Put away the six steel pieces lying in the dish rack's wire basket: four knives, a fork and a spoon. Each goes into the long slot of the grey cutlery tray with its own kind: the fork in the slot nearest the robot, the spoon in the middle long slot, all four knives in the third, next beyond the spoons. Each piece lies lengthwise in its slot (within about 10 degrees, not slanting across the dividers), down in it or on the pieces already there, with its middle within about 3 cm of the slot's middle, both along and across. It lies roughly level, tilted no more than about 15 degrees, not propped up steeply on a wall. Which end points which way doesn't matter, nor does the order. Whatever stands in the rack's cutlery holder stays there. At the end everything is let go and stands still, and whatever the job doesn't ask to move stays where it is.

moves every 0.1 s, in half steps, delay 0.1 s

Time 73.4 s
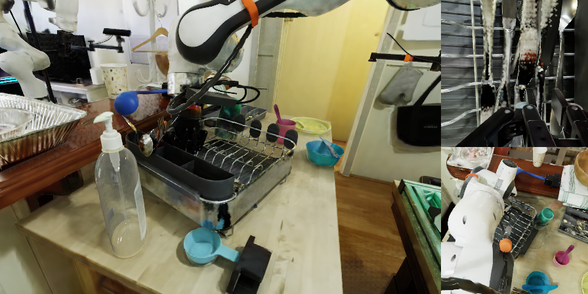C526 R481577373501594465436474428021e589472368

R498522493502498507500
R499522494501498506500
R501520498501498506500
R501516498501498506500
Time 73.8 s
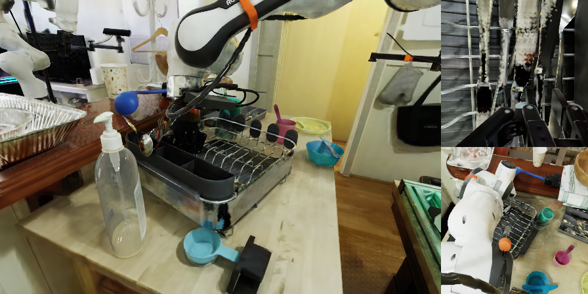C526 R481578372501594465436474428021e588472368

R500512500502498507500
R500508500502496507500
R500506500502496507500
R504504498501496506500
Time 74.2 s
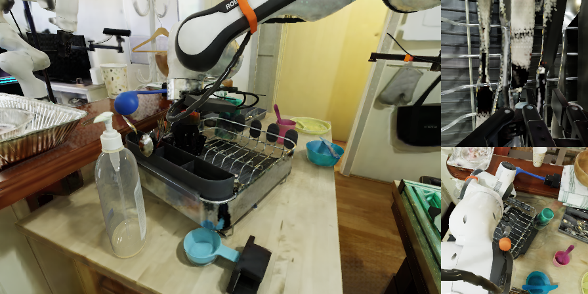C526 R480580372500594466436474428021e588473368

R504500498
R506496499
R506492499
R506490499
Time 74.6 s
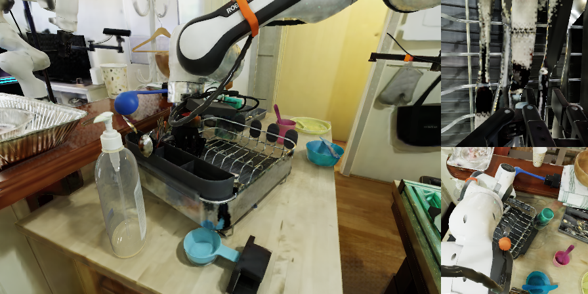C526 R480581372499594466438473427021e588472368

R503492500
R502496501
hold
hold
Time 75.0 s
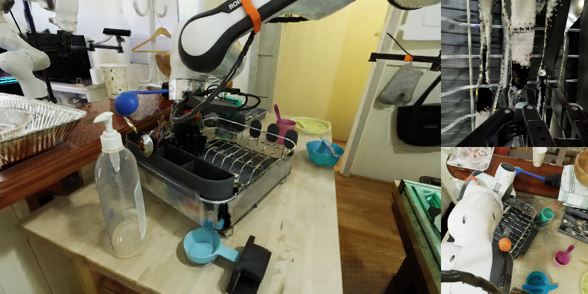C526 R481579372499594466438473427021e589471368

hold
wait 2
R497502500500500500479
R497502500500500500479
R497502500500500500483
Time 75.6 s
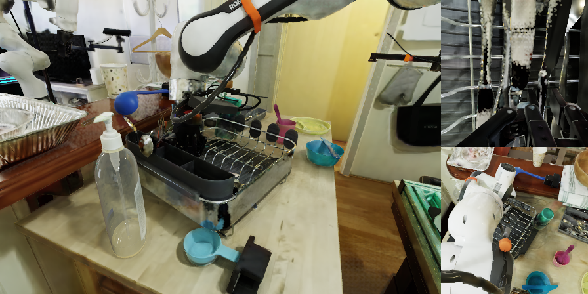C526 R481580372499594466438473427012e589471368

R497502500500500500489
R497502500500500500489
R497502500500500500489
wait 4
R504498495498500499490
R510496490498500496490
R516492485495500494490
R523488479493500492490
R529484474493500490490
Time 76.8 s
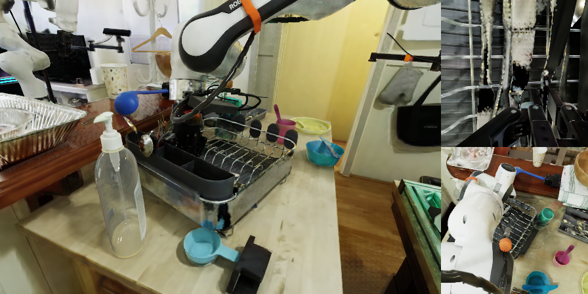C526 R481580372499594465438472427012e589471368

R536480472492500487490
R541472468489500485490
R545464466489500482490
R544438480491500486490
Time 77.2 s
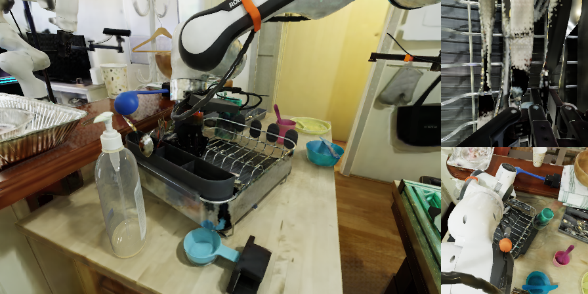C526 R484579370502593462437472428011e590470368

R541414495494502488490
R539384514496502492490
R544362525498504493490
R542362528499504494490
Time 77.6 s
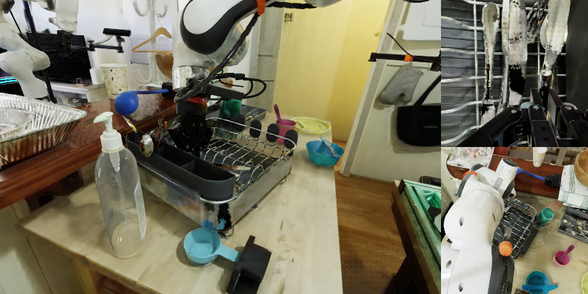C526 R487567371505591460437472427011e593466368

R541370525499504494490
R534412515502504494490
R525450506500504493490
R520478500500504493490
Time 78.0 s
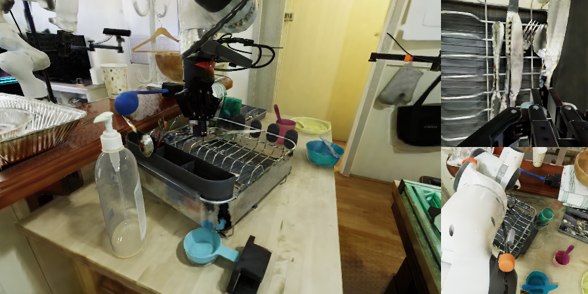C526 R490552374504591459438471428011e598461369

R518492499500504493490
R517494500500504493490
R516494499500504493490
R514494501502504494490
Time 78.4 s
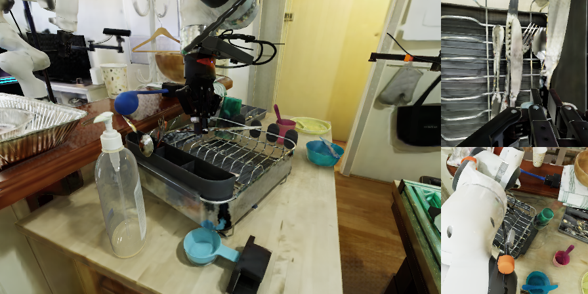C526 R491552373506591459437471428011e599460368

R510494503
R508494503
R506494505
R505496504
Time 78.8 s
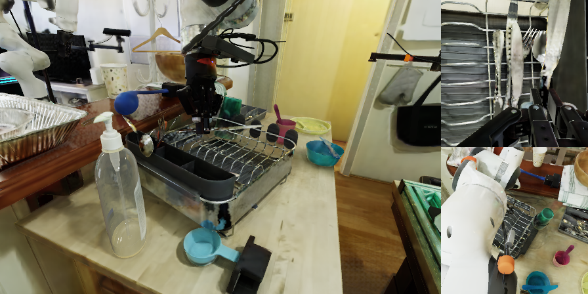C526 R492551373506591459435472429011e599460368

R505498504
R503502502
R503502502
R502504501
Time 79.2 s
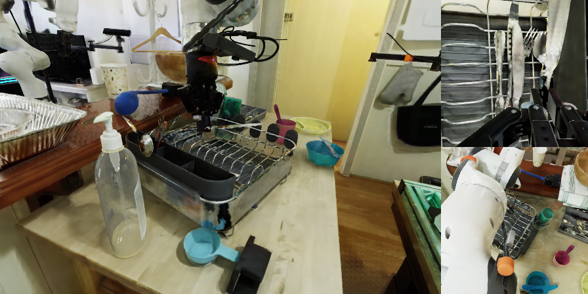C526 R492550374506591459435473429011e600460368

hold
hold
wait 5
R508492526502510504490
R521484550501518508490
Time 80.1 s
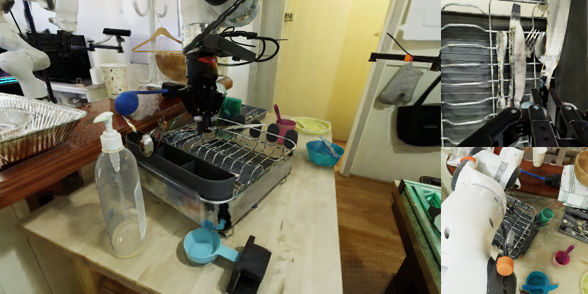C526 R493551374507591460435474429011e601459368

R530478571503526512490
R538472580502532514490
R542470575501534516490
R540470571500536517490
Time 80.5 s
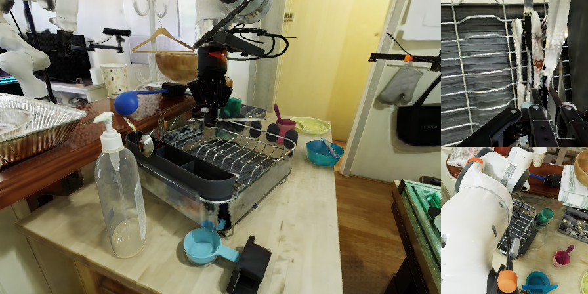C526 R497548388498593464427474437011e607454368

R539472568500536517490
R539474568500536517490
R539474568503534517490
R538474570503534517490
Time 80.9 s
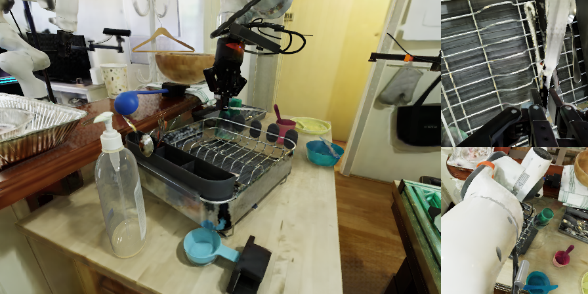C526 R503544399487594468420471447011e615449368

R535474570503534517490
R523482547501526513490
R521484550501526513490
R519484556502528514490
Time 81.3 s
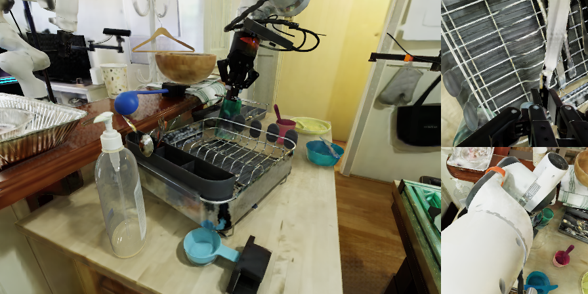C526 R509541410478594473415468458011e622445367

R521484570502532514490
R515486553502524511490
R517486557502524511490
R516486563503526512490
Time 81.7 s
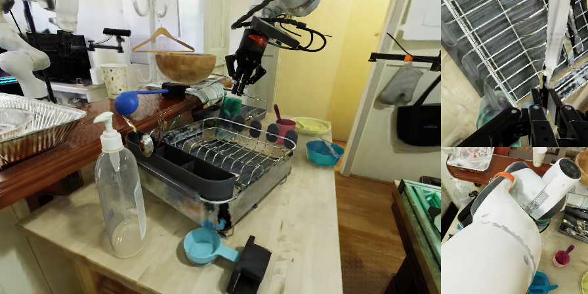C526 R514539421471594480411466469011e626443367

R519486576503530512490
R512490558502524511490
R514492562502524511490
R512494568502526511490
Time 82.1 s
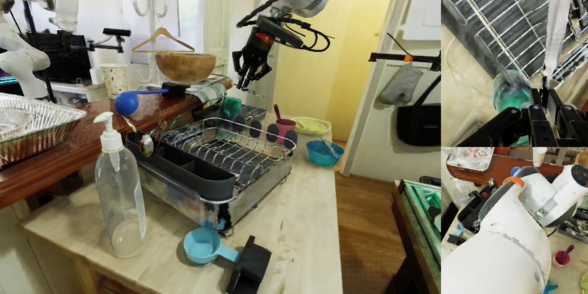C526 R518537432465593487409463479011e628443367

R514494579505528511490
R509494561503522510490
R507496565503522510490
R507498572503524510490
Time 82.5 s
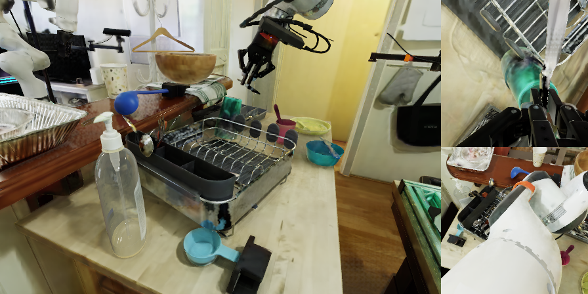C526 R521537442462592494408461489011e630442368

R509500586503528510490
R503504567501522508490
R501508573501522508490
R497512582501524508490
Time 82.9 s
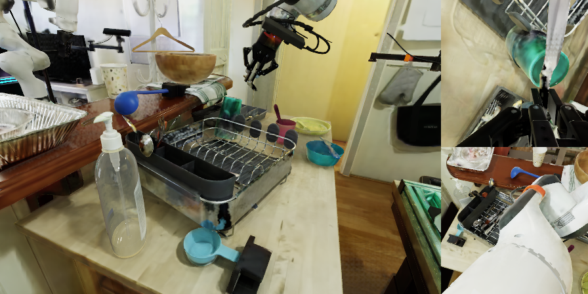C526 R525536451460592500408460498011e630443369

R497514595502526507490
R492512578502520507490
R490514585502520507490
R487514592502522507490
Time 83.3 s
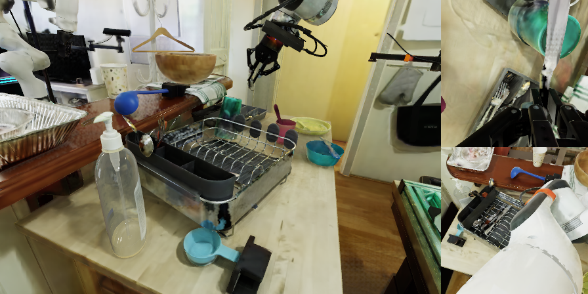C526 R528537462459591506409458507011e629444372

R489516603502526507490
R485514585501520506490
R487518589501520506490
R485518595502522507490
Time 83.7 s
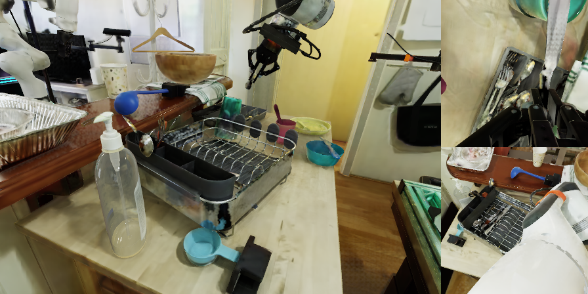C526 R530539472459590512411458516011e626446375

R488518608502524507490
R486516587502518507490
R487518592502520507490
R486520597502522507490
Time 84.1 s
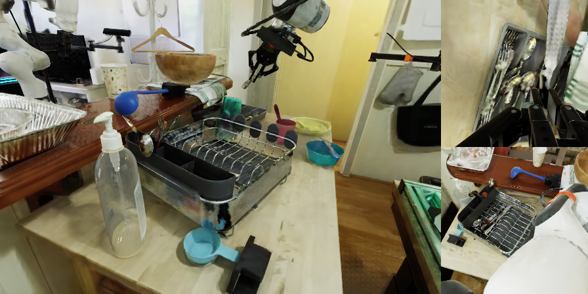C526 R532540485460590518414456525011e622449380

R488520608502524507490
R487520589502518507490
R487522592502520507490
R487522595502520507490
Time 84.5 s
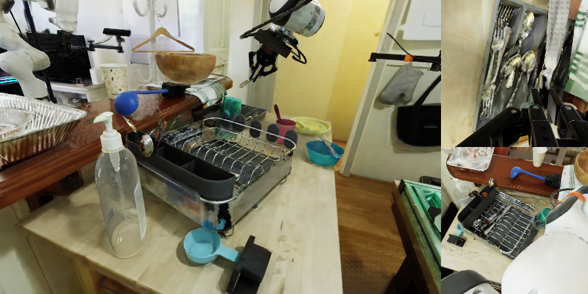C526 R534542495461589522417455532011e619453384

R488520598504522508490
R488520591504518505490
R487520582504516505490
R484518573504514505490
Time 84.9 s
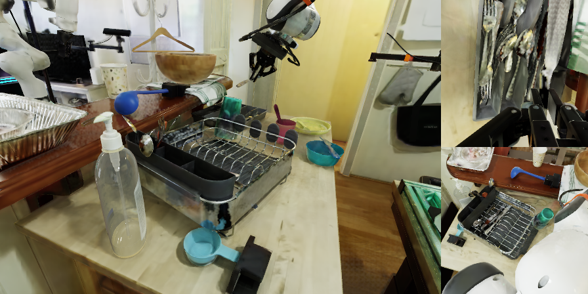C526 R536544506463589528421454540011e616457388

R484516563502512507490
R484514555502510507490
R485514551501508506490
R484512545501508506490
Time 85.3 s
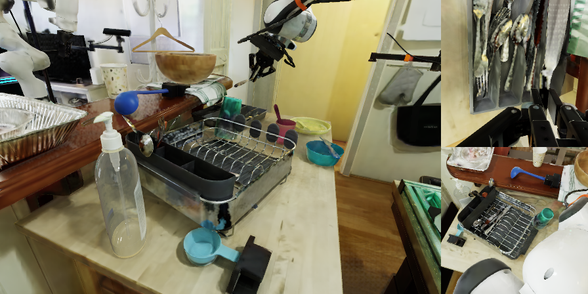C526 R536545511464588530423454543011e614460391

R484514543501506506490
R486514539501506506490
R486516539501506506490
R487514535501504506490
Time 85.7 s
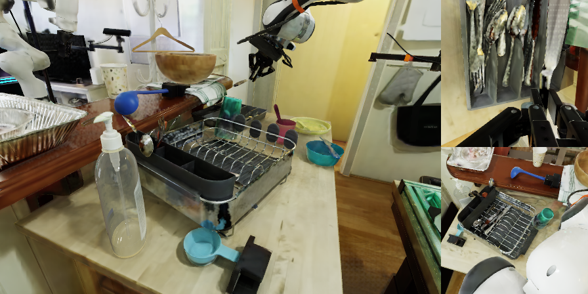C526 R537545515465588532424453546011e613462393

R484512528
R483512523
R483510520
R484510518
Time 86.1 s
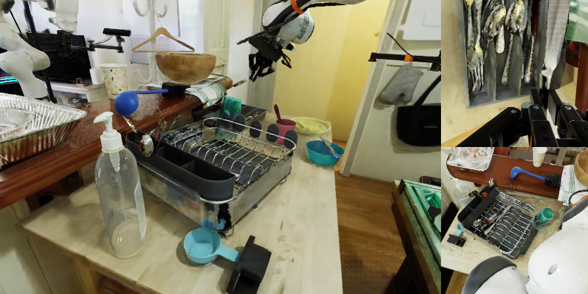C526 R537545517465588533425453546011e613463393

R484512518
R488512516
R491510513
R492504507
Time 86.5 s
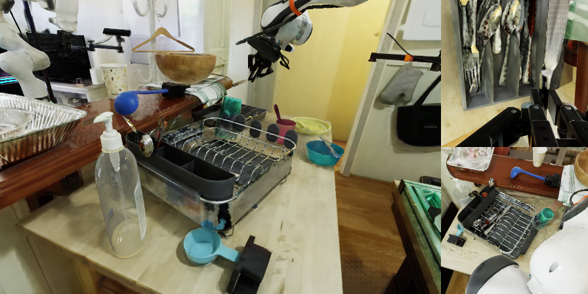C526 R535546518464587533426452547011e612465395

R495498504
R497496498
R500496497
R501498496
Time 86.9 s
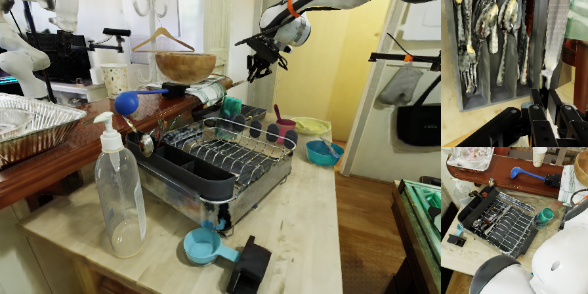C526 R534547519463587533426451547011e611466396

R504498495
R504498495
R504498495
R504498495
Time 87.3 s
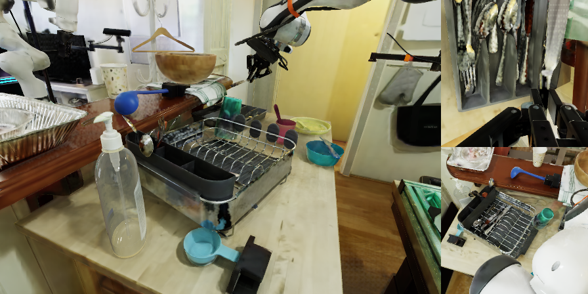C526 R534546519463587533426451546011e611466396

R504498495
R504498495
R502498494
R502498494
R502500494
R504500495
R502502497
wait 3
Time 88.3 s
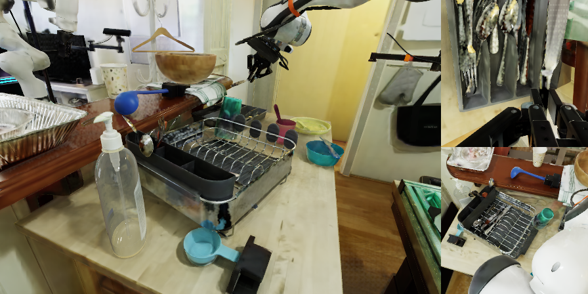C526 R535547519463587533426451546011e611466396

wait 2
R487524508
R474548518
R462572529
R453588540
R454582546
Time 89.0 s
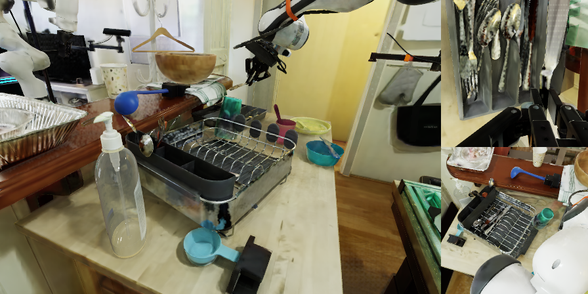C526 R532552518463587532426452547011e610468397

R449582552
R447580555
R449570552
R447574553
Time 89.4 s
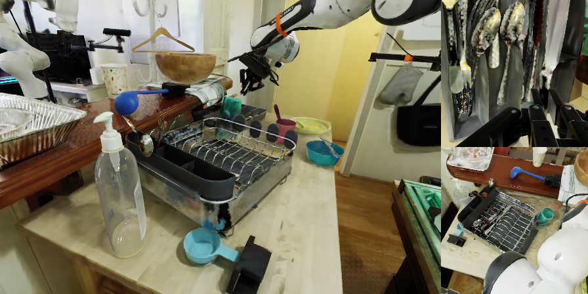C526 R527565522463588531425452546011e606479402

R444578553
R447572548
R451570543
R456564537
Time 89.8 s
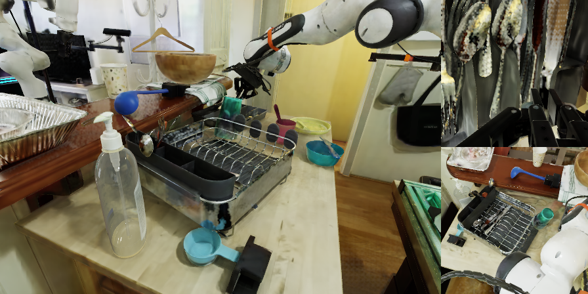C526 R521574527463587532425451545011e603490407

R460556530500504500490
R468542524
R473538517
R479534512
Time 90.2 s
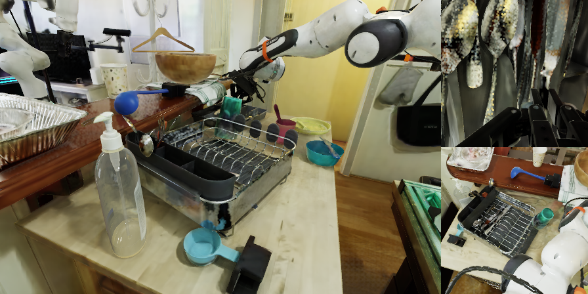C526 R518580530462586534426450546011e601499409

R483532510
R487530508
R488530506
R486530505
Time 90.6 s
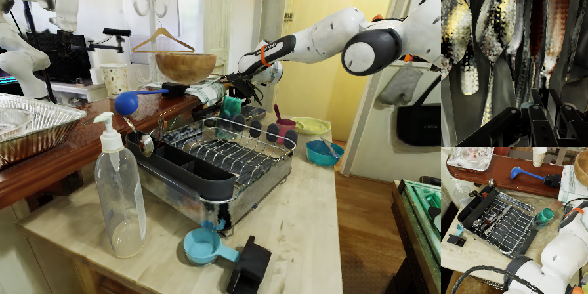C526 R516583530462586534427450545011e601504410

R488532503
R488530503
R490526503
R492520501
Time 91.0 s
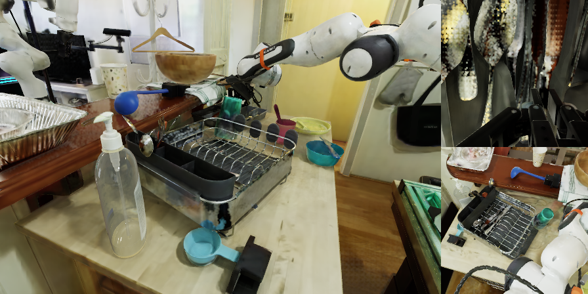C526 R515585531462586534427450546011e601507411

R494516501
R494514501496502495490
R495508504
R492498507
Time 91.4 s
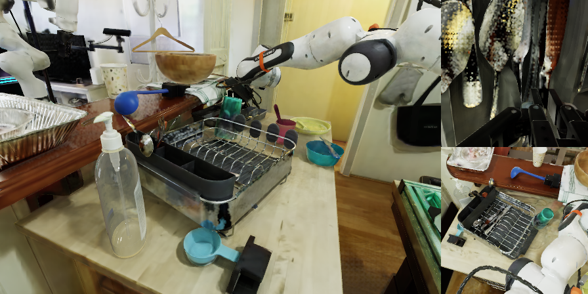C526 R516589530463588532426452548011e601510411

R492490507
R494488505
R495488504
R496488502
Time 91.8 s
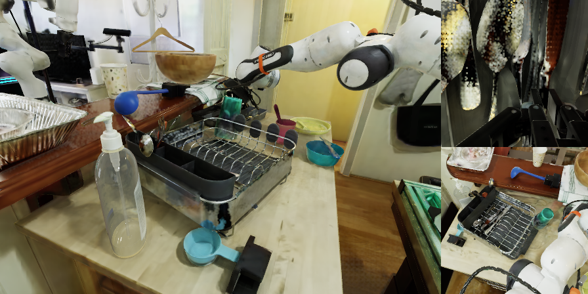C526 R515589531464588532426452547011e601512412

R499492502
hold
hold
hold
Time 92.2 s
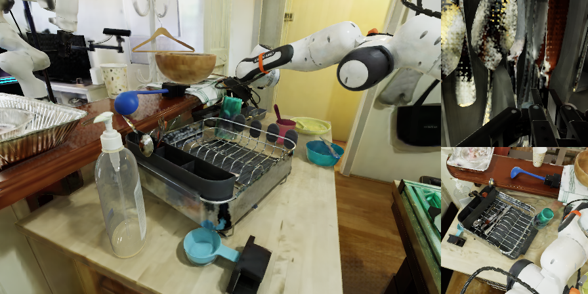C526 R514587531464587533426452547011e601512412

hold
R500500497500500500514
R500500497500500500511
R500500497500500500510
hold
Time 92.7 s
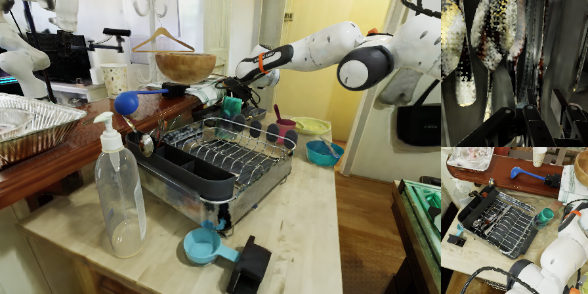C526 R514587531464587533426452547023e601512412

hold
hold
hold
hold
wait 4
